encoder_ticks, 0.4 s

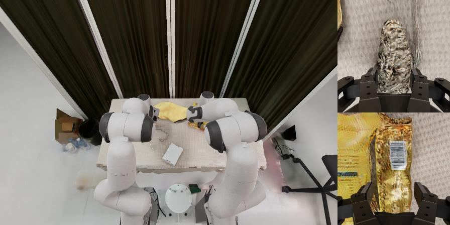R joints 20 22 -12 -128 8 148 69, 543 -183 63, -1 -1 -100, -92 39 0, 56. L joints -15 28 10 -124 -10 152 58, 562 209 26, 0 0 -100, -98 17 0, 39. Camera -115 26 1169, 56 2 -82, 1 -100 -2
2276,2296,1908,596,2139,3737,2838,56,1874,2372,2166,641,1929,3774,2708,39

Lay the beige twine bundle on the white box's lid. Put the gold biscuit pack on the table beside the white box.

2272,2310,1914,592,2150,3755,2825,56,1875,2369,2166,638,1930,3770,2709,0
